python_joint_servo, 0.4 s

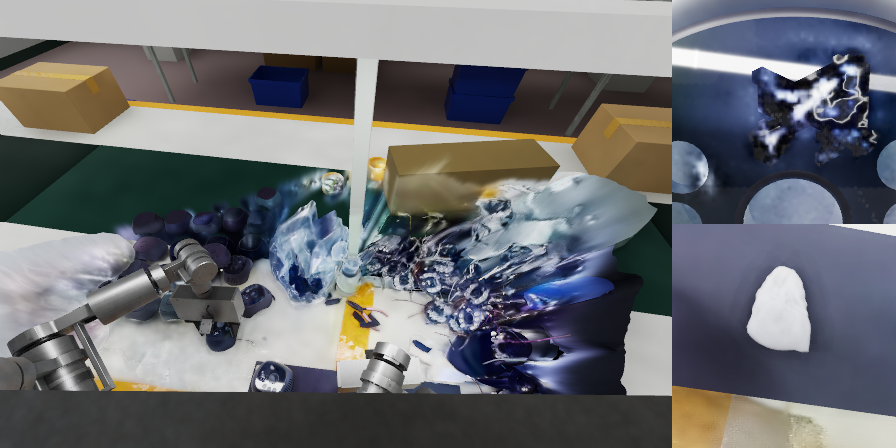R joints 103 -115 27 82 -5 -107 -120, 232 -75 100, 10 1 -99, 6 -100 0, 65. L joints -115 -80 144 -75 -35 92 135, 372 317 40, -21 1 -98, 4 100 0, 77. Torso joints 65. Base. Camera 73 0 808, 66 1 -75, 1 -100 0
right.servo_j([1.792, -2.006, 0.477, 1.432, -0.090, -1.868, -2.086])
right.gripper.move(0.065)
left.servo_j([-2.010, -1.394, 2.522, -1.306, -0.604, 1.601, 2.363])
left.gripper.move(0.077)
torso.move(0.065)
base.move(0.000, 0.000, 0.000)

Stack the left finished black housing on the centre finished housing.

right.gripper.move(0.064)
left.servo_j([-2.028, -1.373, 2.516, -1.458, -0.640, 1.731, 2.294])
left.gripper.move(0.071)
